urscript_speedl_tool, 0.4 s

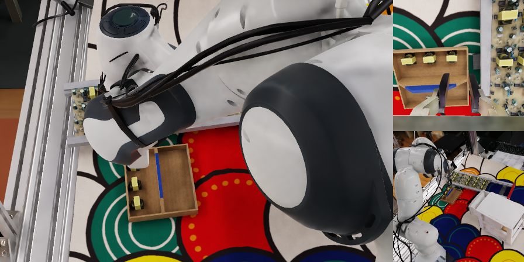R -89 812 494, -1 100 2, -9 -2 100, 26. Camera 892, 2 84 54, 100 -2 0

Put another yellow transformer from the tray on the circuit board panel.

speedl(in_tool([0.026, -0.018, 0.005, 0.03, -0.01, 0.02]), a=5)
rq_move(168)
